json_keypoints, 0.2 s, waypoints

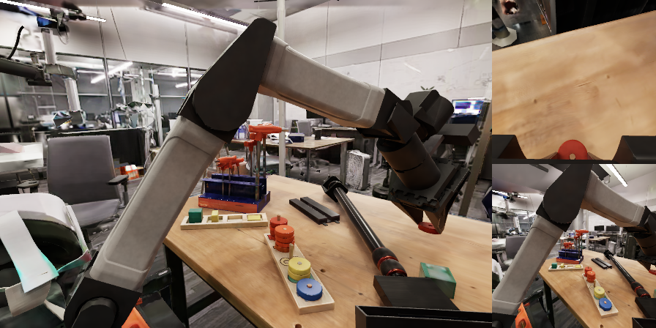R 520 -206 62, 67 -25 -71, -33 -94 2, 33. Camera -11 -314 276, 63 75 -21, 76 -64 -3
{"arm": {"points": [440.5, -176.6, 146.3, 528.9, -181.3, 61.1, 511.8, -231.0, 62.2]}}

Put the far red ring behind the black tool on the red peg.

{"arm": {"points": [406.5, -149.0, 174.1, 496.5, -165.0, 95.7, 491.6, -184.4, 96.6]}}
